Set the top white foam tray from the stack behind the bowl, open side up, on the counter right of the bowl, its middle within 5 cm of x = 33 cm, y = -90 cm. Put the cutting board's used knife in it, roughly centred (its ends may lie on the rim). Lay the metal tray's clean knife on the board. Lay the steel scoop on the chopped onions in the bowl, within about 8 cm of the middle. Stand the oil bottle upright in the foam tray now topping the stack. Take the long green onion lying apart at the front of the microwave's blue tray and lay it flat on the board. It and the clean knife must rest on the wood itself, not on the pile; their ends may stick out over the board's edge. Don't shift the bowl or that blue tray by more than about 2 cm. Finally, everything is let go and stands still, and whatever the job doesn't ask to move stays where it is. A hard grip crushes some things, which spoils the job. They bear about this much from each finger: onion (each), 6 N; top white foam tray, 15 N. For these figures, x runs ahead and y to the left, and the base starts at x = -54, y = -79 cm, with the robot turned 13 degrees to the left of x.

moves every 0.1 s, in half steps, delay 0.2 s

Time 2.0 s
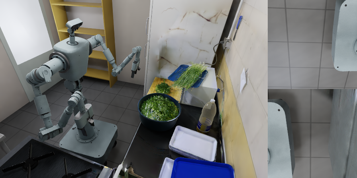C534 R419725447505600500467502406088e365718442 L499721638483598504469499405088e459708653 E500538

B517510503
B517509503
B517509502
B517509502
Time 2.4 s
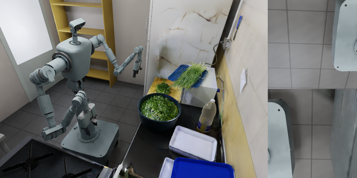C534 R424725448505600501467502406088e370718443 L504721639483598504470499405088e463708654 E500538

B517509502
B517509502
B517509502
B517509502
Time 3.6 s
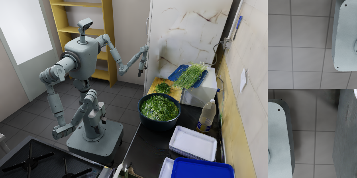C534 R440725452505600501468502405088e386718445 L517721644483598504471499404088e476708658 E500538

B517509502
B517509502
B517509502
B517510502
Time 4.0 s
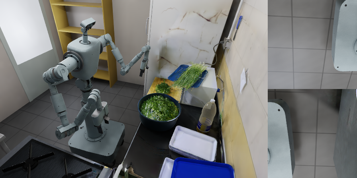C534 R445725453505600501468502405088e391718446 L522721645483598504471499404088e481708659 E500538

B518510502
B518510502
B518509502
B517509503
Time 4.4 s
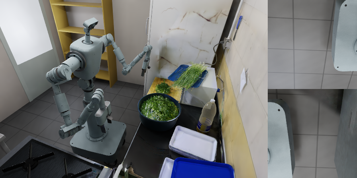C534 R450725454505600501469502405088e396718447 L526721646483598504471499404088e485708660 E500538

B517509503
B517509502
B517509502
B517509502
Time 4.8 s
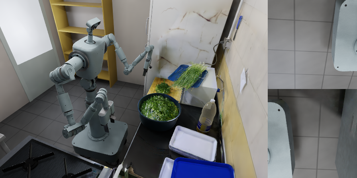C534 R455725455505600501469502405088e402718448 L531721648483598504472499404088e490708662 E500538

B517509502
B517510502
B517510502
B517510503
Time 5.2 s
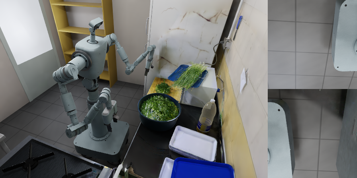C534 R460725456505600501470502405088e407718449 L535721649483598504472499404088e494708663 E500538

B517509502
B517509502
B517509502
B517509502
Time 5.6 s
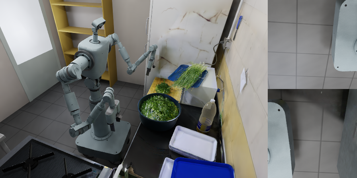C534 R466725458505600501470502405088e412718450 L540721651483598504472499404088e499708664 E500538

B517509502
B517509503
B517509502
B518510502
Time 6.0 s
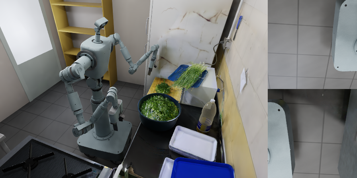C534 R471725459505600501470502405088e417718451 L544721652483598504473499404088e503708666 E500538

B518510502
B518510502
B517509503
B517509503
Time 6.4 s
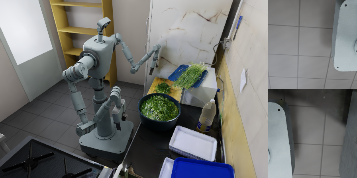C534 R476725460505600501471502404088e423718452 L549721654483598504473499404088e508708667 E500538

B517509502
B517509502
B517509502
B517509502
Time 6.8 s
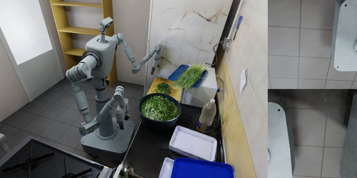C534 R481725461505600501471502404088e428718453 L553721655483598503474499404088e512708669 E500538

B517509502
B517509502
B517510502
B517510502
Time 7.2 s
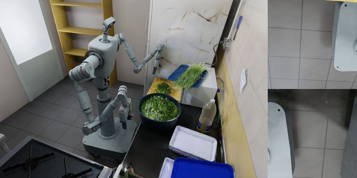C534 R486725463505600501471502404088e433718454 L558721657483598503474499403088e517708670 E500538

B517510502
B517509502
B517509503
B517509503
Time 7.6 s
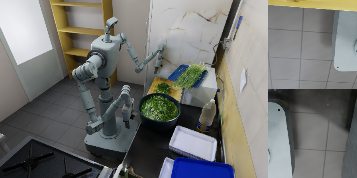C534 R492725464505600501472502404088e438718456 L562721658483598503474499403088e521708671 E500538

B517509502
B518509502
B518509502
B518509502
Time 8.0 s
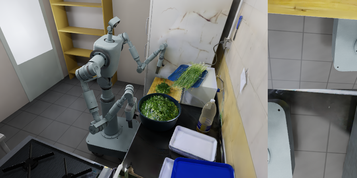C534 R497725465505600501472502404088e443718457 L567721660483598503475499403088e525708673 E500538

B517510502
B513507502
B508505501
hold
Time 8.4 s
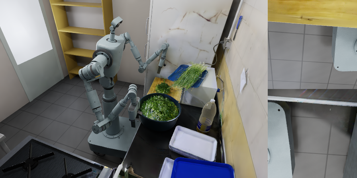C534 R502725467505600501472502404088e448718458 L571721662483598503475499403088e530708674 E500538

hold
hold
hold
E414555
E414555
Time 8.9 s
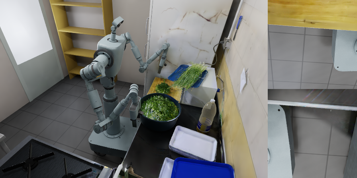C534 R504725467505600501472502404088e450718458 L573721662483598503475499403088e531708675 E498539

E456523
E492501
hold
hold
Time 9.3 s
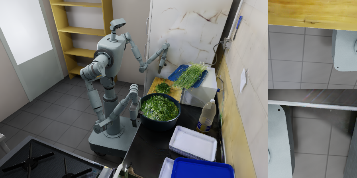C534 R504725467505600501472502404088e450718458 L573721662483598503475499403088e531708675 E483549

R497502483497506499500
R495504468496512498500
R490506441494522497500
R487508419494530497500
R483510401491536496500
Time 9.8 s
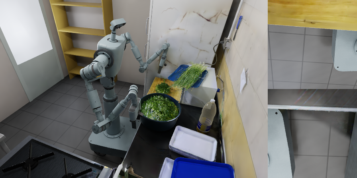C534 R503726462506600499467501406088e447718456 L573721662483598503475499403088e531708675 E483549

R480510391490540494500
R476508389489542493460e441488463
R474506390487542494460e445486465
R473502391488544495474
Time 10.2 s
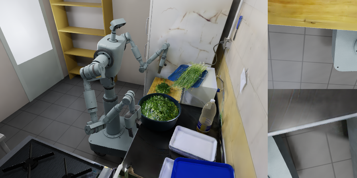C534 R500727441510599489442497418080e438717450 L573721662483598503475499403088e531708675 E483549

R474502392489544493492
R476500393488544491495
R473498395487544494500
R474496397486544492500
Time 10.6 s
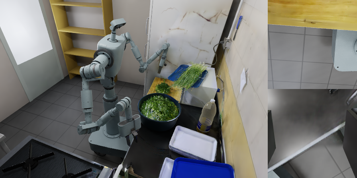C534 R495728418510597477419494442047e429714446 L573721662483598503475499403088e531708675 E483549

R474494397485546490500
R476494412488540491500
R480494426489534493500
R484496445491526493500e489494490
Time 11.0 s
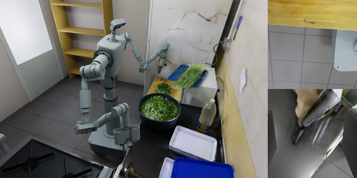C534 R490727396506593465404496472046e425713444 L573721662483598503475499403088e531708675 E483549

R487496459492518495500e489494493
R489496469494512497500
R491498477496510498500
R496500489499506498500
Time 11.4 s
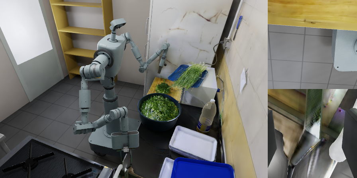C534 R487726385504591458401499490046e424712442 L573721662483598503475499403088e531708675 E483549

hold
hold
hold
R501514490503502501500
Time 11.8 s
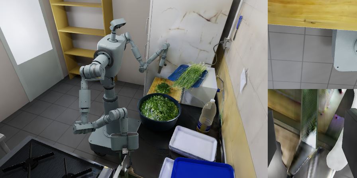C534 R486726383503590457400500493046e424712442 L573721662483598503475499403088e531708675 E483549

R500528481505502501500
R502550471509504499500
R503568461512506500500
R502574468510506501500
R501570474508504502500
